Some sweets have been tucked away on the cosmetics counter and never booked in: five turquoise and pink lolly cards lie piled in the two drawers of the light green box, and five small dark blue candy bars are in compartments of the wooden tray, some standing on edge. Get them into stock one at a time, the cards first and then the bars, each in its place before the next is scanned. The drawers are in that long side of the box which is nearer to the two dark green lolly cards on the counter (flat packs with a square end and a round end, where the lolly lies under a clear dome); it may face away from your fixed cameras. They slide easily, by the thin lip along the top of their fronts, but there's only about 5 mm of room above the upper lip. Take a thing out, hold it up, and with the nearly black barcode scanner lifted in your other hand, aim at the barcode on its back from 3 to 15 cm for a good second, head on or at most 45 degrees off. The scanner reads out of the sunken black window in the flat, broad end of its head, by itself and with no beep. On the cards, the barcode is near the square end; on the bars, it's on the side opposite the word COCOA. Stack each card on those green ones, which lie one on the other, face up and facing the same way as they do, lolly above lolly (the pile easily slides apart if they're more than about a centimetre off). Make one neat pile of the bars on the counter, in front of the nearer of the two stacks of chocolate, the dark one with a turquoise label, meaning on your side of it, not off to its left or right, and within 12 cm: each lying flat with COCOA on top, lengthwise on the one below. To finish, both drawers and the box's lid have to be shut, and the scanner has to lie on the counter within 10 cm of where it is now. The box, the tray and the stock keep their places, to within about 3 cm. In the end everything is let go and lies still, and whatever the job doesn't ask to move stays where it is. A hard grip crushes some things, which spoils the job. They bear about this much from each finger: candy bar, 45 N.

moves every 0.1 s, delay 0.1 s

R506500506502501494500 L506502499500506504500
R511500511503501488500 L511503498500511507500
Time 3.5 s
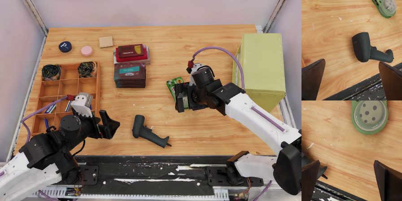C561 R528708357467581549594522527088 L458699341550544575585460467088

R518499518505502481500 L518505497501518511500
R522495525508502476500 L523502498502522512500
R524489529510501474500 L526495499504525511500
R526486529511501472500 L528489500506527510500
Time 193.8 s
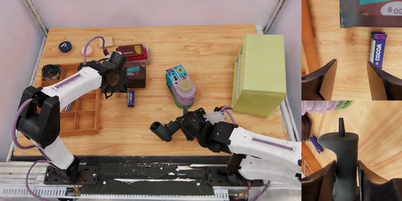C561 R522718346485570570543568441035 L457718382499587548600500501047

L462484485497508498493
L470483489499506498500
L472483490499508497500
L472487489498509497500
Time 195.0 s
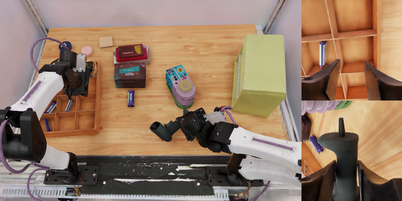C561 R522718346485570570543568441035 L422714377501590543600502493040

L474498489499511496500
L475498490500508497500
L484498492500509497500
L491497493501509496500
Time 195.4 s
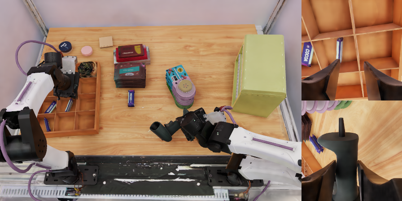C561 R522718346485570570543568441035 L411716375503592540599502489040

L491497494501508496500
L493498495501507496500
L496498495501507496500
L499499496500506496500
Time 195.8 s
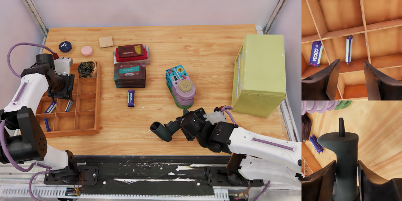C561 R522718346485570570543568441035 L406716374504591540599502486040

L499500496500505496500
L500500496500505496500
L499501496500504495500
L501501496499504495500
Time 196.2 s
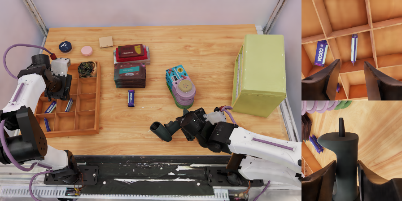C561 R522718346485570570543568441035 L404716374504591540599502484040

L504501497499504495500
L507501497499504495500
L509500498500503495500
L508499498500503495500
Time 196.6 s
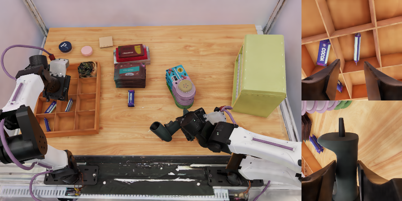C561 R522718346485570570543568441035 L403717374505592540599502483040

L508499498500502495500
L507499497500502496500
L505499498500501497500
L503499498
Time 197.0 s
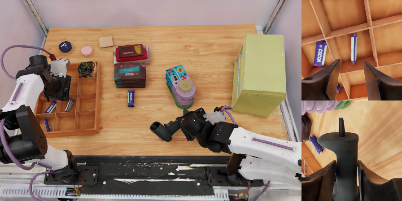C561 R522718346485570570543568441035 L405717373509591539598499481040

hold
hold
hold
L499498500
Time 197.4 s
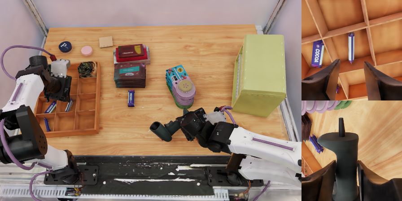C561 R522718346485570570543568441035 L405717373510591539598498481040

L499498501
L499498501
L499498501
L499498501
L499498501
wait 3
L499511500500500500494
L499522500500500500494
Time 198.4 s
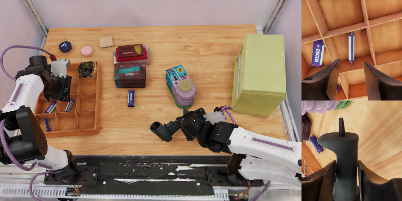C561 R522718346485570570543568441035 L405717373510591539598498481039

L499533501500500500495
L499537504
L498534509
L497532510
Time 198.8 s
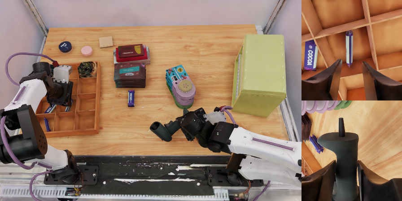C561 R522718346485570570543568441035 L405726370510592538598497481034

L497521510
L497512510
L498507508
L498506506
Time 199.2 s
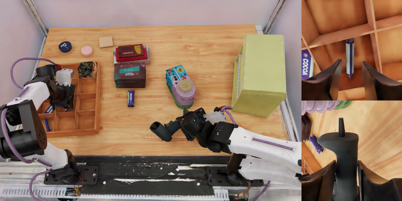C561 R522718346485570570543568441035 L405730372510591540598498481034

L499507504
L500507502
L500506501499500500475
L500504501499500500475
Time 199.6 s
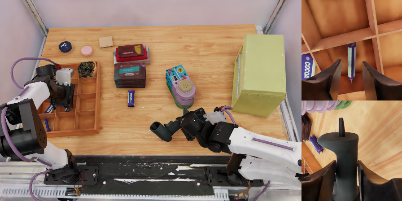C561 R522718346485570570543568441035 L405731373510591540598498481027

L500502501500500500483
hold
hold
hold
L500483500500500500490
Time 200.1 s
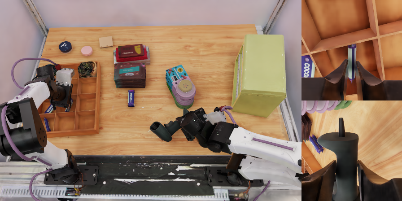C561 R522718346485570570543568441035 L405731373510591540598498481013

L500464500
L501445499
L502427501
L516436494502496506490
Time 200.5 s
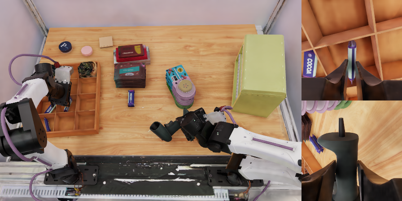C561 R522718346485570570543568441035 L404723374510592539598498481012

L530454484500493510490
L540473478498490513490
L542483476497486513490
L535489475497481514490
